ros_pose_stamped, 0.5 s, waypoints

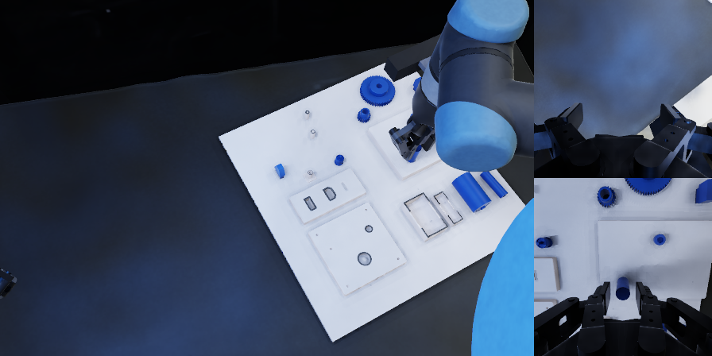R 477 -315 62, 0 0 -100, 26 -96 0, 30. L 334 241 304, -1 -1 -100, -68 -73 1, 85. Camera 148 -1 748, 43 -9 -90, -21 -98 0
right_pose: {position: {x: 0.4774, y: -0.3150, z: 0.0619}, orientation: {x: 0.991, y: 0.133, z: 0.001, w: 0.002}}
right_gripper: {position: 0.0300}
left_pose: {position: {x: 0.3344, y: 0.2413, z: 0.3043}, orientation: {x: 0.930, y: -0.367, z: -0.004, w: 0.005}}
left_gripper: {position: 0.0850}

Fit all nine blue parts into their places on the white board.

right_pose: {position: {x: 0.4776, y: -0.3151, z: 0.0561}, orientation: {x: 0.991, y: 0.133, z: 0.001, w: 0.002}}
right_gripper: {position: 0.0302}
left_pose: {position: {x: 0.3343, y: 0.2414, z: 0.3042}, orientation: {x: 0.930, y: -0.367, z: -0.004, w: 0.005}}
